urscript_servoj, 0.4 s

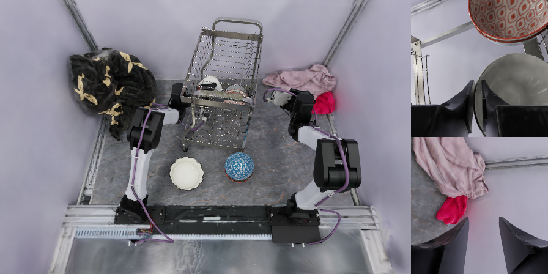R joints -2 93 47 30 11 -74, 472 -385 181, 94 -21 -26, 20 -27 94, 40. L joints -18 137 87 46 54 113, 551 2 157, 31 -95 -3, 31 13 -94, 9. Camera -168 16 955, 49 3 -87, 1 -100 -3
servoj([-0.0366, 1.6221, 0.8282, 0.5209, 0.1969, -1.3002]) # right
rq_move(141) # right
servoj([-0.3193, 2.3839, 1.5175, 0.7985, 0.9351, 1.9763]) # left
rq_move(229) # left

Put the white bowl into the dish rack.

rq_move(140) # right
servoj([-0.3291, 2.3734, 1.4743, 0.7225, 0.9077, 1.9166]) # left
rq_move(255) # left
